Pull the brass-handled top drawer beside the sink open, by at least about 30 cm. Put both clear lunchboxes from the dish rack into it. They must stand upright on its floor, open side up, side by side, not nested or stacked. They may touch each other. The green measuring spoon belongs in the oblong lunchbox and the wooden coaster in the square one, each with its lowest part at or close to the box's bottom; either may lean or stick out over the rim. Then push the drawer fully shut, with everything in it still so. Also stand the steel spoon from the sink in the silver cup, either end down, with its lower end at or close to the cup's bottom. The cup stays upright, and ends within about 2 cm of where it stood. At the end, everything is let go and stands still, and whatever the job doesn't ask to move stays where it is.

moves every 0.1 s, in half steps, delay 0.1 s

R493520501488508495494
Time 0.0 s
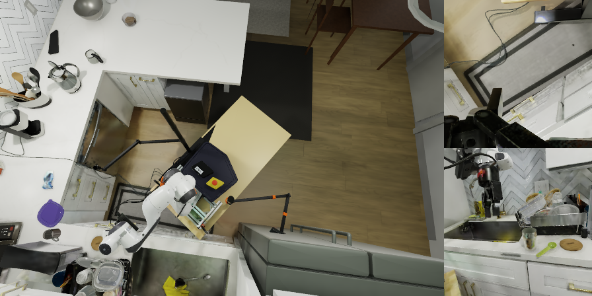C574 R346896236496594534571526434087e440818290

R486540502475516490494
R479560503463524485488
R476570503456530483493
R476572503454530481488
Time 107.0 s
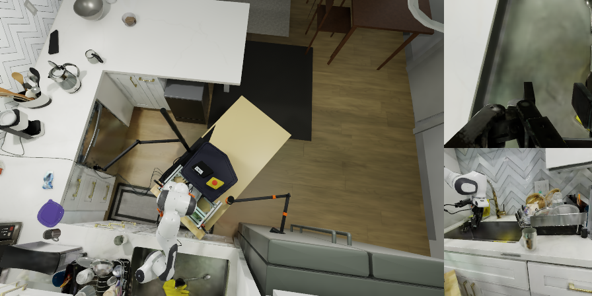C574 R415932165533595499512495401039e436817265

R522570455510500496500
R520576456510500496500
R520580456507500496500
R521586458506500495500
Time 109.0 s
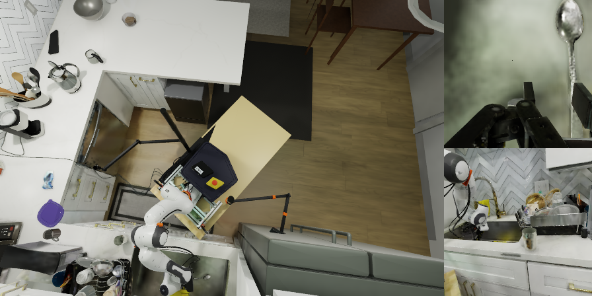C574 R445981136539592504511499401039e395843219

R492540470
R489536475
R486534481502498506500
R486532483502498506500
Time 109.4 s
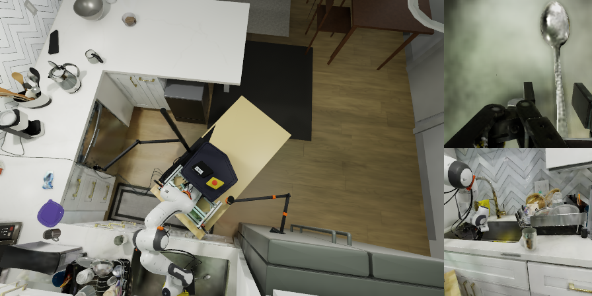C574 R447984131540592503511499401039e396847215

R485532486502498506500
R484532488502498506500
R484534490502498506500
R481534490504498507500
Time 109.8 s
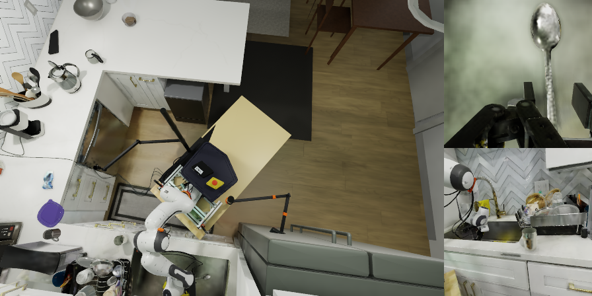C574 R449985129540592503511498401039e397849213

R481532493504498507500
R479528497504498507500
R477524501504496507500
R474522504504496507500
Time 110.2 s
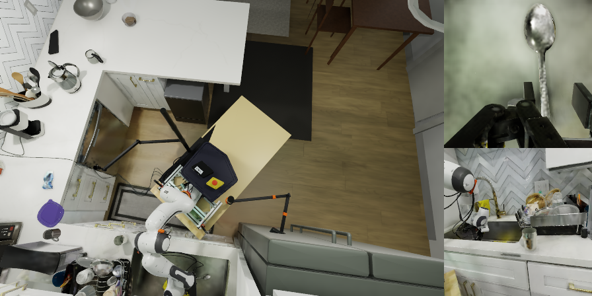C574 R450986127540592503510498401039e398851212

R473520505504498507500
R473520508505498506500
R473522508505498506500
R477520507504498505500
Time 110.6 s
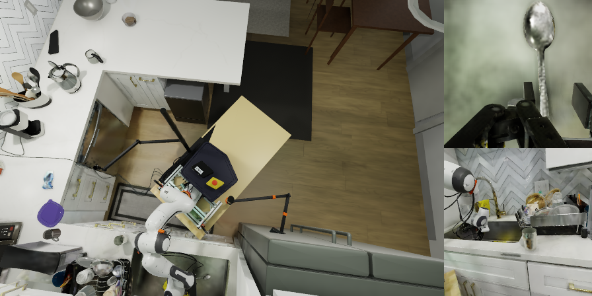C574 R449987127539592503511499401039e397852211

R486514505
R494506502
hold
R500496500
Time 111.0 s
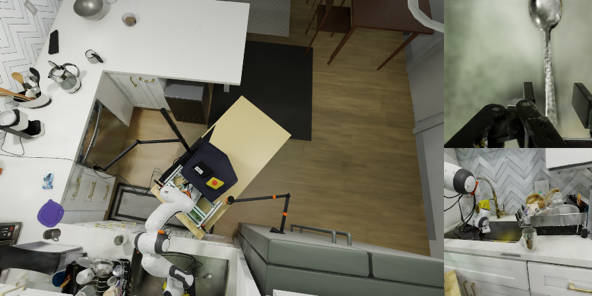C574 R446990128537593505511500401039e397853211

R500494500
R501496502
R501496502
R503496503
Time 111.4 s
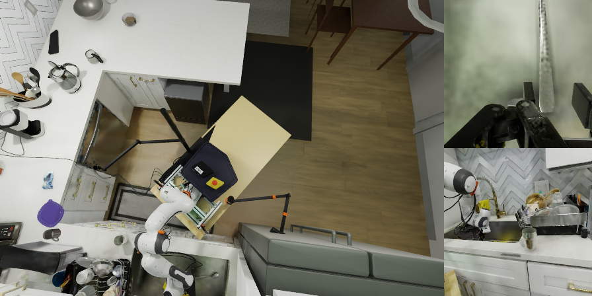C574 R446990127537593505511500401039e397853211

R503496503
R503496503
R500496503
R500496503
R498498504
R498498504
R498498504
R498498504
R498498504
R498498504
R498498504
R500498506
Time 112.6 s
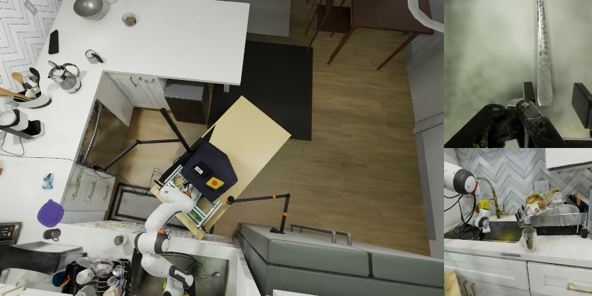C574 R447989127537593504511500401039e397853211

R501498504
R521508508495498504500
R542514511491496505500
R560522514487494509494
R571528515484494512494
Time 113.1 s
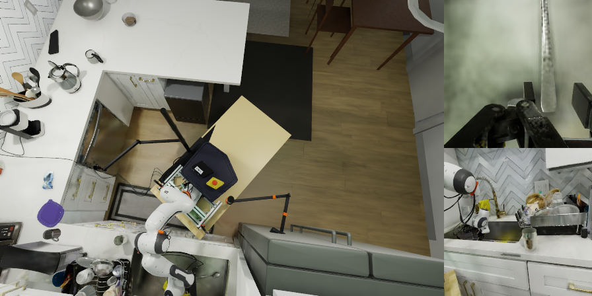C574 R449990129537593504513499401039e398853210

R573530513483494514491
R563532509483494514500
R538522501486496512500
R527522492491498508500
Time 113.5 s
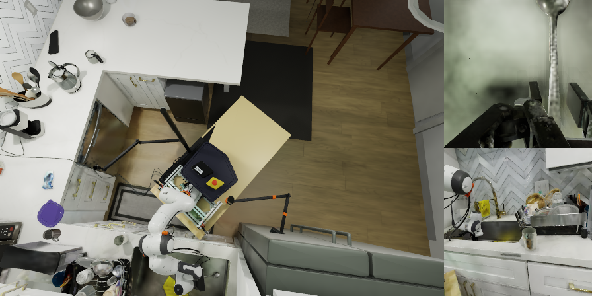C574 R462994132534594499516494402029e404853208

R517524486492500507500
R515526481494500505500
R511526480494502505500
R510530481495502504500
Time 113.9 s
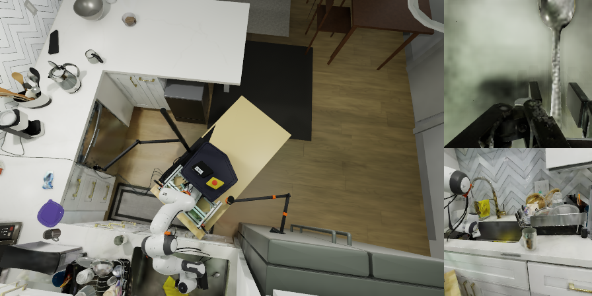C574 R465996133532595498517492402029e408853207

R506536479495500504500
R503534479
R503536476
R505536475
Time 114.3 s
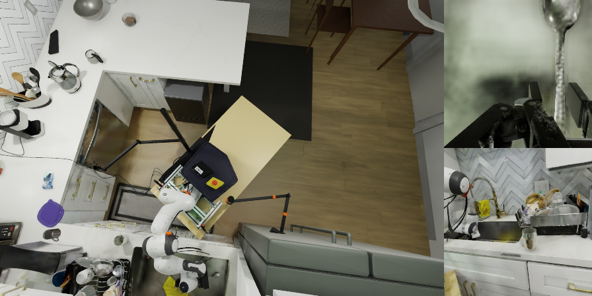C574 R465997133531595498517493402029e409854207

R506536473
R506536473
R505534472
R505534472
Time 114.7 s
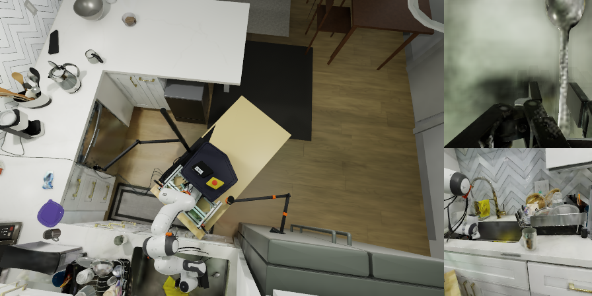C574 R465999134531595498517493402029e409855206

R505532472
R505530472494500502500
R505528472494500502500
R506526473
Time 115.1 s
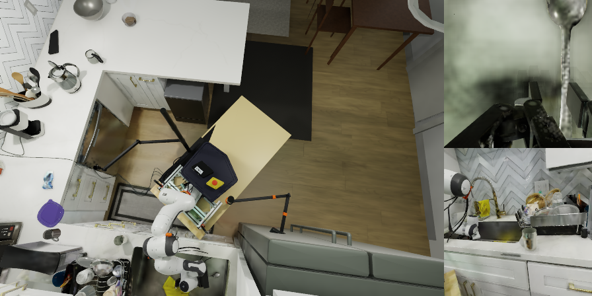C574 R465999134531595498517493402029e410856205

R506524473
R506522473
R506520476
R504516483
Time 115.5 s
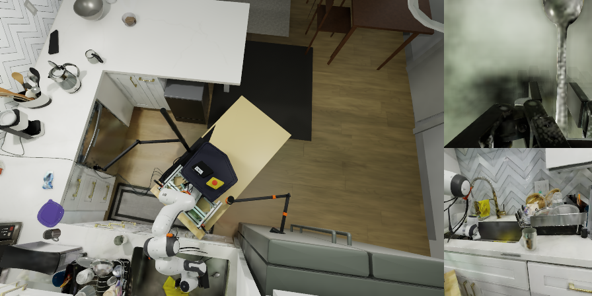C574 R465999132530595497517491402029e411857205

R502510490
R500506497
R497504503
R498504504
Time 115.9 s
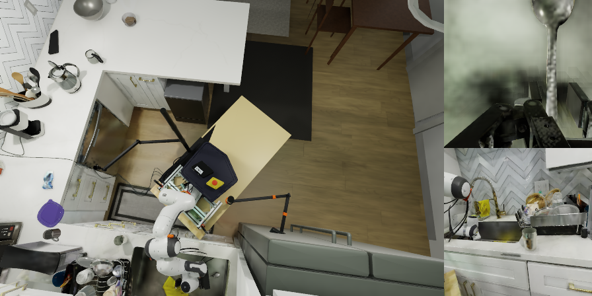C574 R466999130530595496517490402030e412859203

R497504505
R497504505502500499470
R498504504502500499470
R497504505502500499471
R498504504500500500488
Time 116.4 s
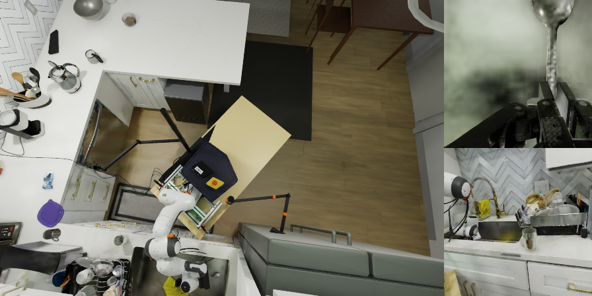C574 R466999130530595496517490402011e412859203

R498504504500500500490
R498504504500500500490
R498504504500500500490
R497504505
R497504505
R497504505
R497504505
R492470509
R488436516
R462404539
R436376564
R440388568
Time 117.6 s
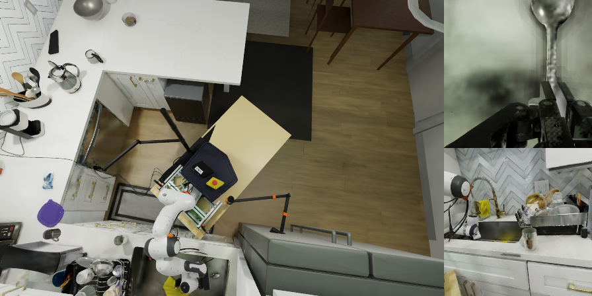C574 R465999129530595494516489402010e411856205

R428374584505498506490
R426364589505498509490
R448388577507498508490
R444376578505498509490
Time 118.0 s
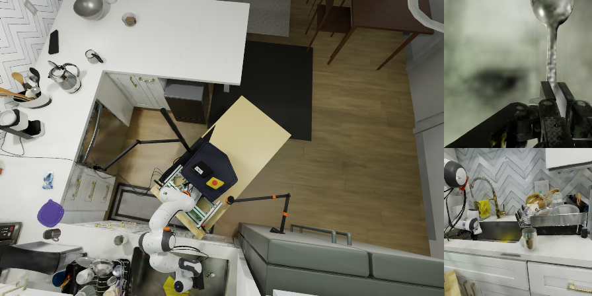C574 R456986133528596493515489402010e406844214

R438368581505500512490
R428354584503500513490
R440384574505500512490
R434380579503500513490
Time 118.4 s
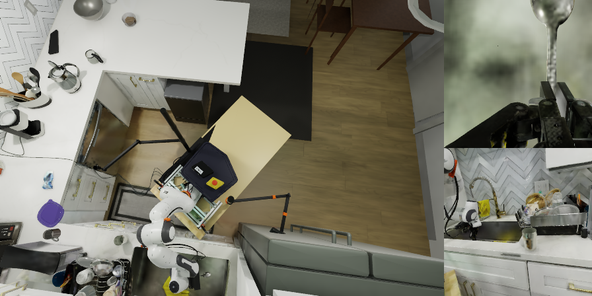C574 R447967138524597494514490402010e408831229

R432380583505500514490
R423368588504500517490
R438396578503500516490
R435392581502502517490
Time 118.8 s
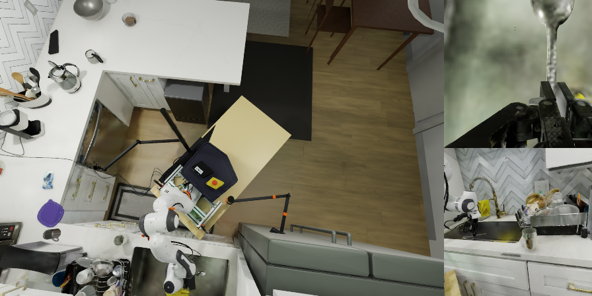C574 R439954143518598495514492401010e414822242

R432392586503502519490
R420382591503502521490
R407372594501504526490
R431404579501504520490
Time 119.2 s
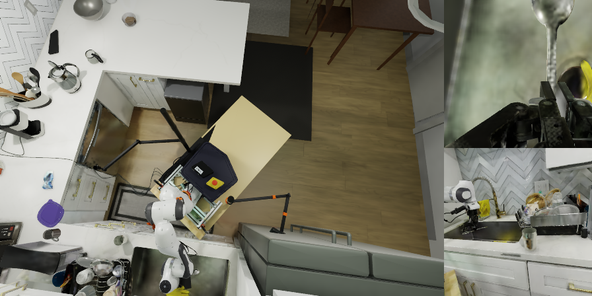C574 R429939149509599495514494401010e423817257

R429406583500504521490
R426408586501504523490
R410400592502506527490
R397390598502506533490
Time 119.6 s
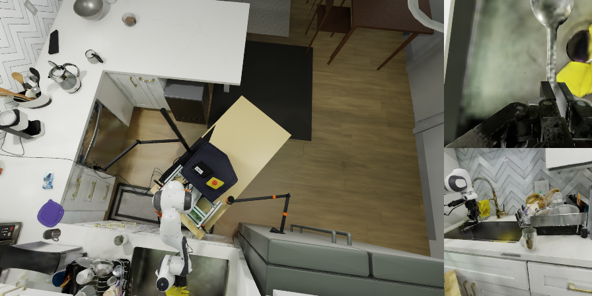C574 R418924156498600495512495401010e433816271

R387386601503506540490
R419420587504504531490
R419422587504504531490
R412424590503504534490
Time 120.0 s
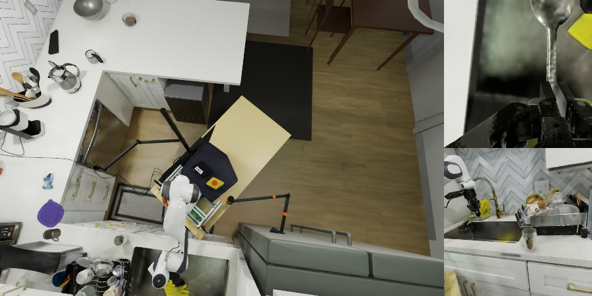C574 R405909164483598495508496400010e442818282

R394414595504506539490
R384410601504506539490
R381412604506506540490
R391428597505506536490
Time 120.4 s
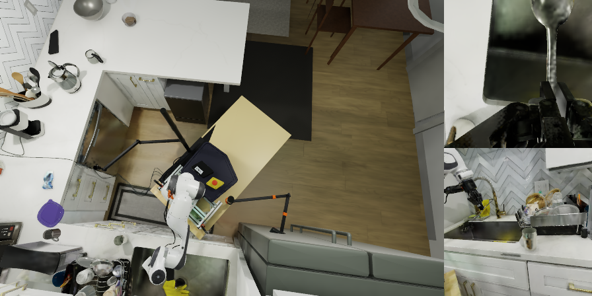C574 R390896171466594496506497400010e449821288

R403442590505506533490
R411454583507506529490
R414464578505504527490e552532523
R410468573505504527490e547528517
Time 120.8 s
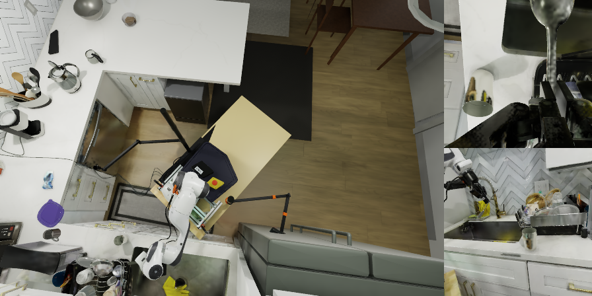C574 R375887180452588498502499400010e455824292

R410472570504504526490
R409476569504504526490
R408478567504504526490
R408480567504502526490
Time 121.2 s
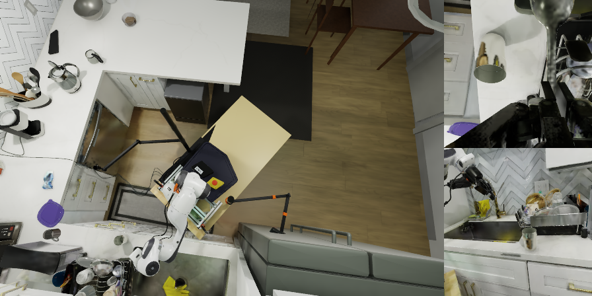C574 R362882185442582500499499400010e457825291

R435486559504502520490
R436490561506502519490
R431492560504502520490
R418490564504502523490
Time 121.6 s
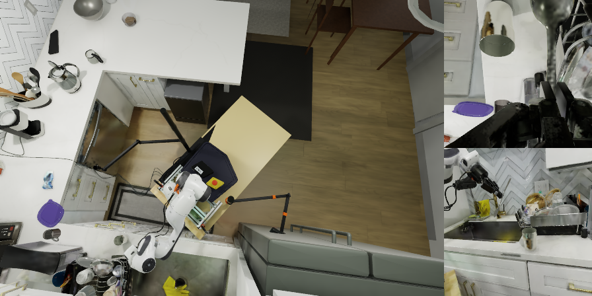C574 R350881189435576501498499400010e458825289

R435494559503504519490
R432496559504504517490
R428496557506504519490
R417498560506504522490
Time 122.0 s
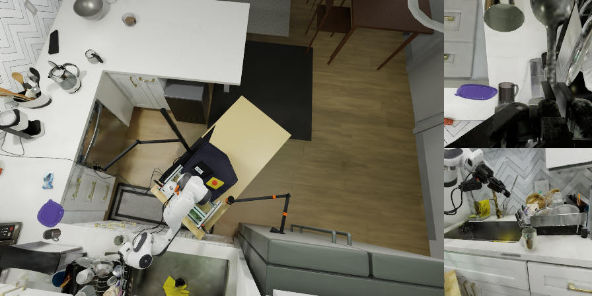C574 R339880193429571501497499400010e459825286

R433502554504506517490
R430506551503506516490
R424506547502506517490
R418506545503506519490
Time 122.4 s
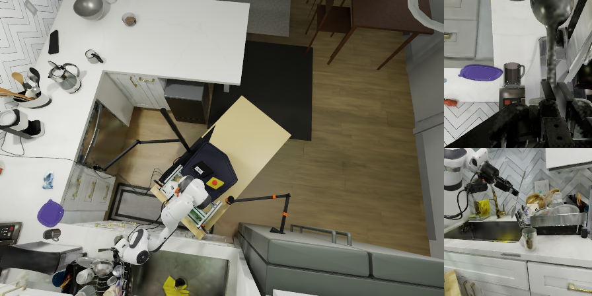C574 R327878198423564503496500400010e460825281

R429510541502508514490
R437510537503508513490
R448508532504506510490
R454504529505506512490
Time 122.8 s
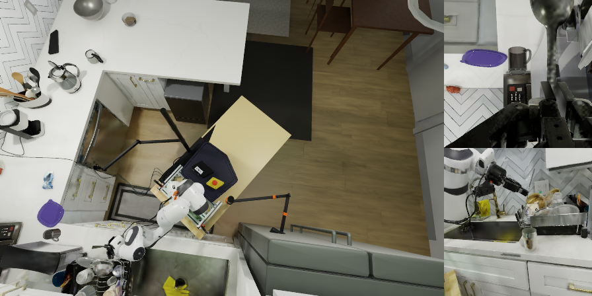C574 R316879202419559504495499400010e458823274

R458500528504506510490
R463498524504506510490
R469496522502504509490
R473496518504504507490
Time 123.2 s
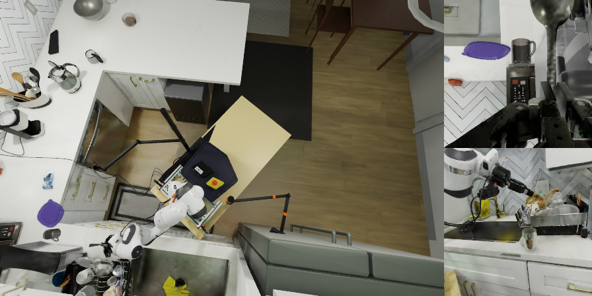C574 R310880205417555504494499400010e456823269

R475494517504504507490
R475494517504506507490
R473494518504506507490
R478496517502504506490
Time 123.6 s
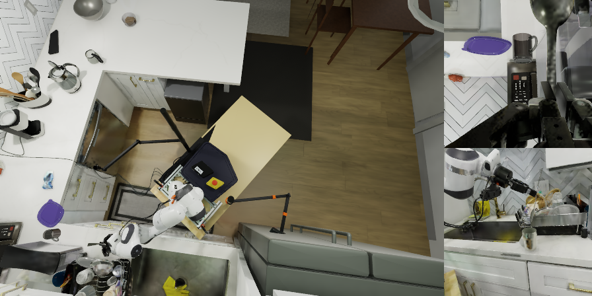C574 R308880206416553505493499400010e456823267

R483496514504504505490
R488496513
R491494511
R492494512
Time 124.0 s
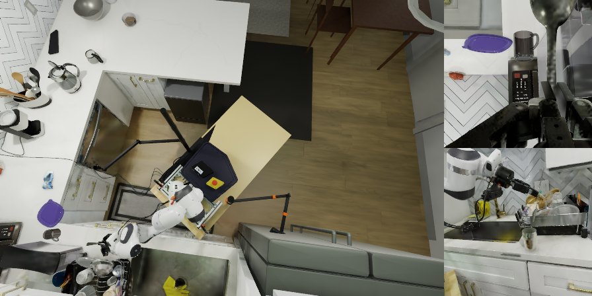C574 R307880206415553505493499400010e455823266

R492494512
R495496512
R498496510
R501496507
